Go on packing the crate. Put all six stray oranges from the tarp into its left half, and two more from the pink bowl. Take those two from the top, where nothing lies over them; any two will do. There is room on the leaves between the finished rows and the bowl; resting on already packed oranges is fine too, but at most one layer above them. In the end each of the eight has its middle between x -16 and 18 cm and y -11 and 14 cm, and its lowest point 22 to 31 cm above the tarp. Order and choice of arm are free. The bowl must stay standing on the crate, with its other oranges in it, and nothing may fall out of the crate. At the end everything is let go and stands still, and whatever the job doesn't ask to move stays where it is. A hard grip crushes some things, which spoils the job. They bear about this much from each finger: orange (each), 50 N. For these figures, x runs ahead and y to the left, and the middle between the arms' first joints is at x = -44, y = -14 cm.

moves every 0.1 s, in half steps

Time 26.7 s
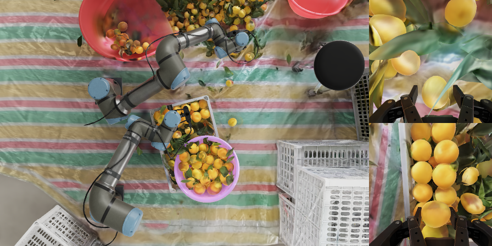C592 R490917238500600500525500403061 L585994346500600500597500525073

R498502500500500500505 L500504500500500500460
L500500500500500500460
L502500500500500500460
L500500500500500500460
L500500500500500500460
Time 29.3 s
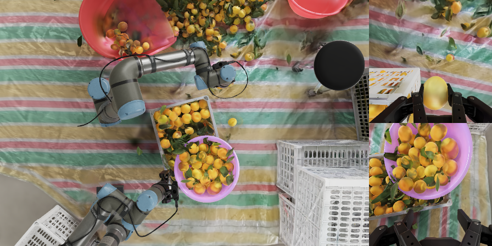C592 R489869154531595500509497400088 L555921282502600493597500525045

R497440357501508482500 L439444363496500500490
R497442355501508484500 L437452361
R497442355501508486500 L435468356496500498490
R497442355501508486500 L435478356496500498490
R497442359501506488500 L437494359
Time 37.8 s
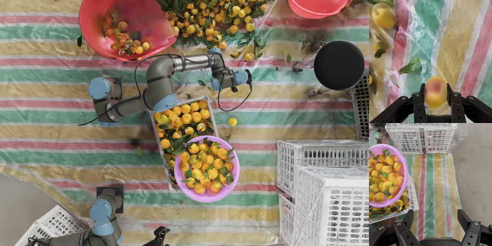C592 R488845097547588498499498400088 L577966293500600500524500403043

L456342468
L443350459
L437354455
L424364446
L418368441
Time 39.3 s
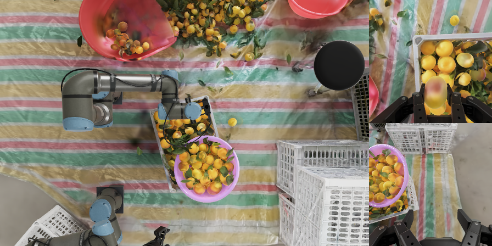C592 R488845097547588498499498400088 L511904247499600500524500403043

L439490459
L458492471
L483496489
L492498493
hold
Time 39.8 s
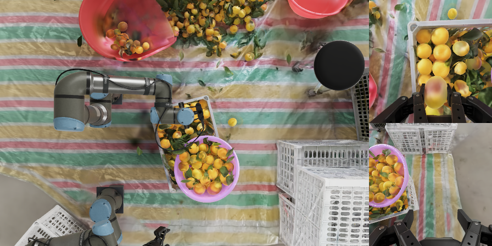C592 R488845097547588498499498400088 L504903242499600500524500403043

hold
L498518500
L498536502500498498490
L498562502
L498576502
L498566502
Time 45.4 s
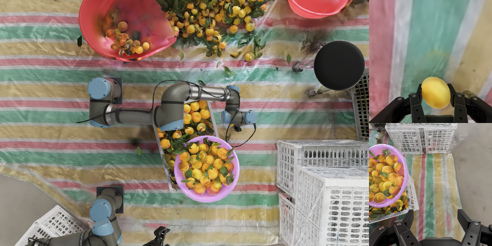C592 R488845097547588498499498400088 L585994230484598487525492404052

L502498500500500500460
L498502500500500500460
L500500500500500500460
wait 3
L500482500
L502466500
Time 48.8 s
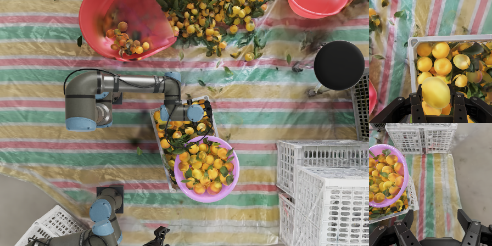C592 R488845097547588498499498400088 L515905246500600500524500403051

L500548502
L500566502500498498490
L500566502
L500554502
L500536500
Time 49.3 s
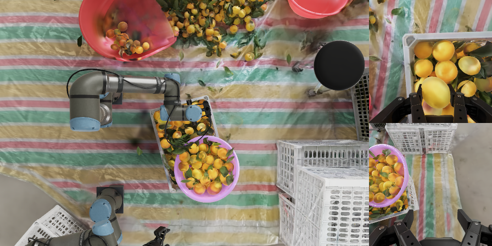C592 R488845097547588498499498400088 L515918246501600500525500403051

L498528500
L498514500500500502514
L498510500500500502510
L500504500500500502510
L500502500500500500506
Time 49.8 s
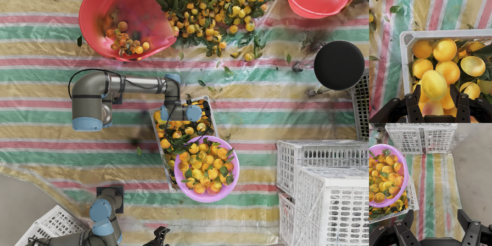C592 R488845097547588498499498400088 L515920246500600500525500403061

hold
hold
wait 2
L500484500
L500468500
L511442509
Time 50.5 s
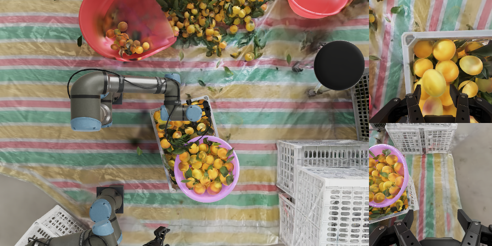C592 R488845097547588498499498400088 L515917246500600500525500403061

L521428518
L554442550502498496512
L580466577502498494512
L604508601503496492512
L610530605503496492500
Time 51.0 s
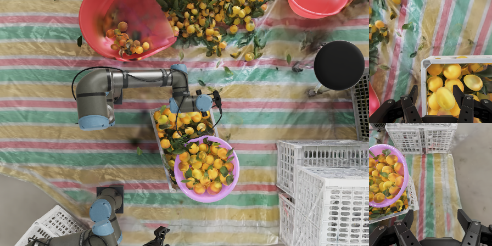C592 R488845097547588498499498400088 L531909260504600502527500404073

L610556605503494490500
L608566603503494488500
L605578599503494488500
L603582596503494488500
L601586594503494488500
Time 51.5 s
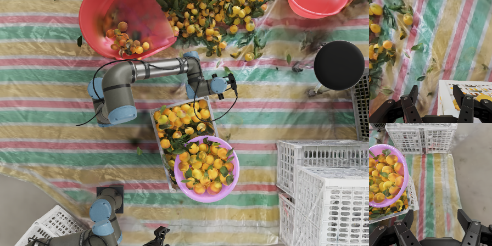C592 R488845097547588498499498400088 L555925284513599504531500405073

L599590594503494486500
L599592592503494486500
L597592592503492488500
L597592592503492488500
L597594592503494488500
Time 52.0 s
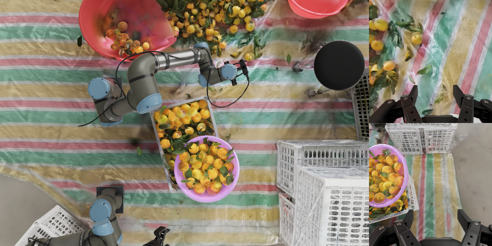C592 R488845097547588498499498400088 L578946305523597508536499407073

L597594592503496488500
L597594592503494490500
L595592590503494492500
L591592587503496492500
L578578574502498494500
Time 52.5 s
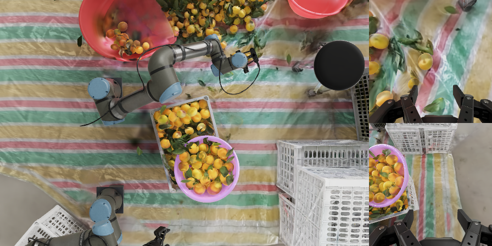C592 R488845097547588498499498400088 L600966326530595511540499408073

L565568563
L543544542
L528532528
L511516511
L504510504
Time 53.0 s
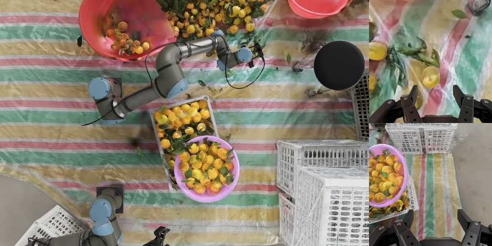C592 R488845097547588498499498400088 L608974333531594512540499408073

L498504500
hold
hold
hold
L502516504500498498511
L503528510500498498511
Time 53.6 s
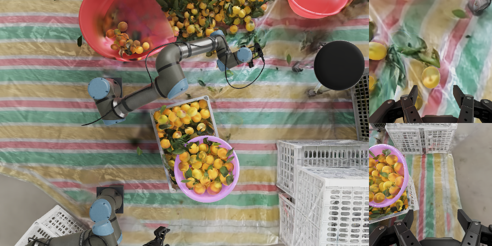C592 R488845097547588498499498400088 L608975334531594512540498409078

L511560517498498498511
L518580524
L521584518
L519570512
L516546505
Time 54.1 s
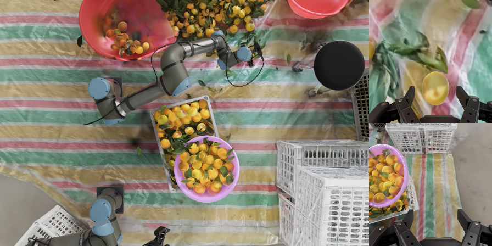C592 R488845097547588498499498400088 L612991338532594512541497409084

L512532503
L504514500500500500460
L502506500500500500460
L500500498500500500460
L500500498500500500460
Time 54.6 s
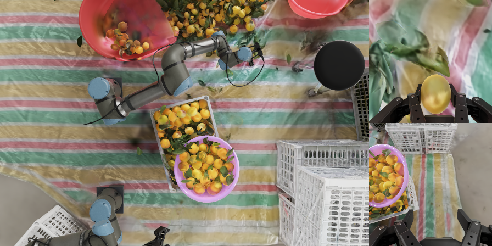C592 R488845097547588498499498400088 L613994338532594512541497409055

L500500498500500500460
L500500498500500500460
L500500498500500502460
L494486498500500502460
L490474495
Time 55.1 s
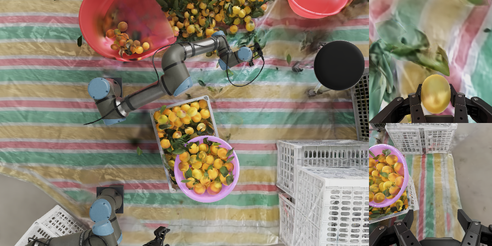C592 R488845097547588498499498400088 L612993338531594511541498409053

L477440486
L469414482
L449390458500502502490
L436386441500504504490
L426386424497504508490
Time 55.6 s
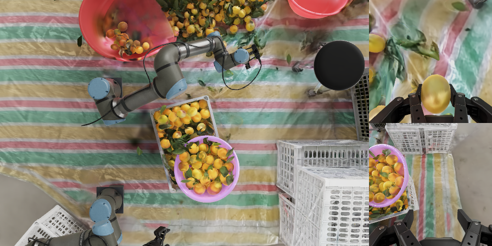C592 R488845097547588498499498400088 L601973329529595510540498408053

L422390420497504508490
L420392415497506510490
L419394413499506510490
L421396413497508512490
L421398411497506512490
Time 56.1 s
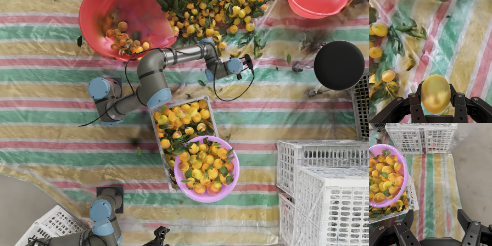C592 R488845097547588498499498400088 L583950310521598507536499407053

L419398411497508514490
L419400411497506514490
L417400411497508514490
L417404411497506512490
L413408407497508512490
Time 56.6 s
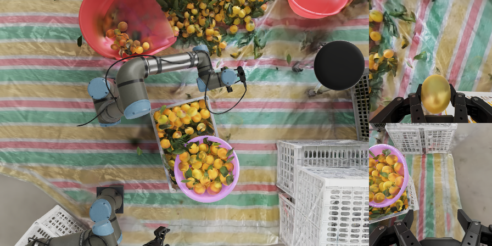C592 R488845097547588498499498400088 L563928289510599503530500405053

L411412405497506512490
L408420400497506512490
L406426400497506510490
L406440400497506508490
L408448400497504508490
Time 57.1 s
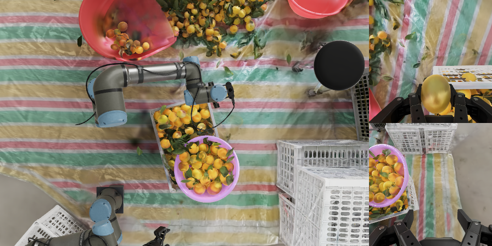C592 R488845097547588498499498400088 L542911267502600501526500403053

L421464411498502506490
L432474426
L456486452
L470492468
L487496485
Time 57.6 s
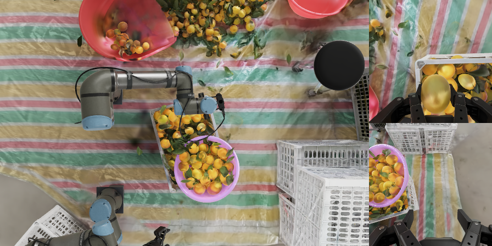C592 R488845097547588498499498400088 L530907254500600500525500403053

L495498492
hold
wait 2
L500516500
L500534500500502500490
L498562502
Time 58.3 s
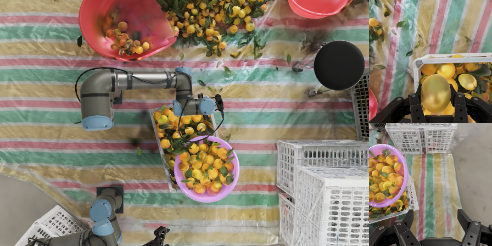C592 R488845097547588498499498400088 L530911253500600500525500403053

L500576502
L500566502
L500546502
L498522502502500500514
L498512502502500500510
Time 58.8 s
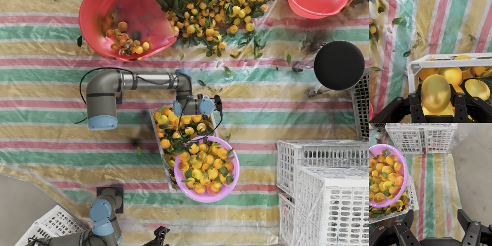C592 R488845097547588498499498400088 L530922253500600500524500403056

L500504500500500500510
L500502500500500502506
hold
hold
hold
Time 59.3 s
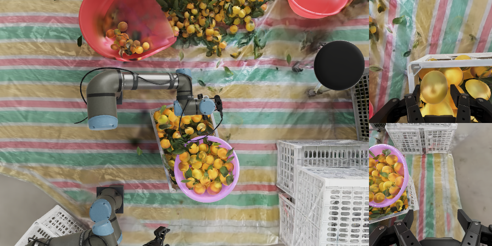C592 R488845097547588498499498400088 L530922253499600500524500403063

hold
hold
L500486500
L500474500
L492440497
L483420493
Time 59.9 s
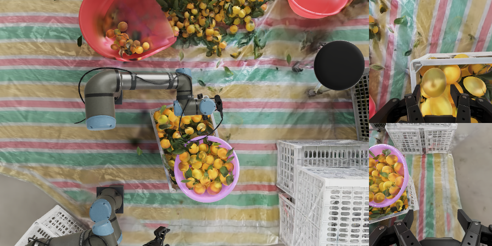C592 R488845097547588498499498400088 L528916253499600500524501403063

L451396482500500494524
L426392474499500492524
L400390468499500490524
L397396464499500492510
L395406464501500492500
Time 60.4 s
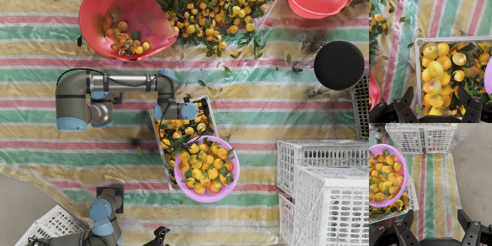C592 R488845097547588498499498400088 L510892247505600500524499403088

L399410464501498492500
L412428471500498494500
L428438476
L453462484
L469472489
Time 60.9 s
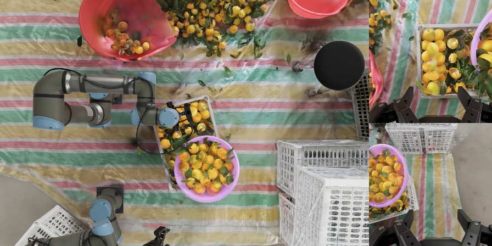C592 R488845097547588498499498400088 L493878241507600500525498403088

L486488495
L494492500
hold
hold
hold
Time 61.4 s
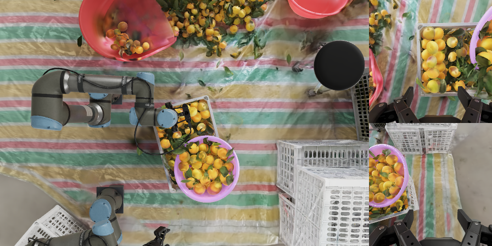C592 R488845097547588498499498400088 L492877240508600500525498403088

hold
hold
hold
hold
hold
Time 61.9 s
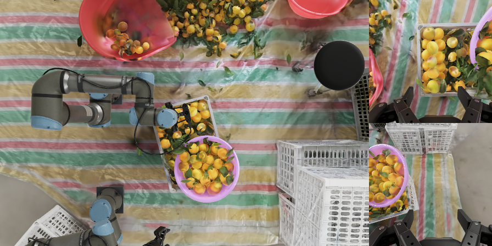C592 R488845097547588498499498400088 L492877241508600500525498403088

hold
hold
hold
hold
hold
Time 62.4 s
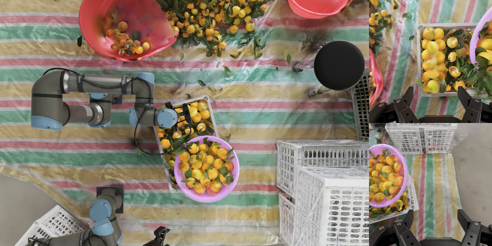C592 R488845097547588498499498400088 L492877241508600500525498403088

done
